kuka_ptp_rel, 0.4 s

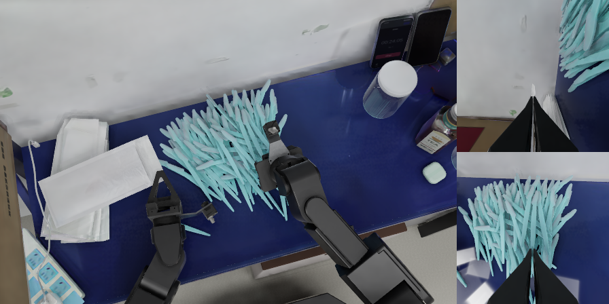R joints -24 8 28 -91 -19 -23 74, 503 -91 62, 51 17 -84, 14 -98 -12, 3. L joints 20 -26 -49 85 -59 10 -35, 517 139 94, 100 -10 2, 2 1 -100, 1. Camera 219 74 1221, 27 -7 -96, -25 -97 0

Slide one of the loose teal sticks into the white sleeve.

R: PTP_REL {A1 -0.38, A2 0.90, A3 1.26, A4 -0.14, A5 -1.51, A6 -1.38, A7 -0.56}
R: GRIP(0.0)
L: PTP_REL {A1 -1.11, A2 -7.80, A3 -2.91, A4 2.97, A5 3.94, A6 4.98, A7 15.81}
L: GRIP(0.0)
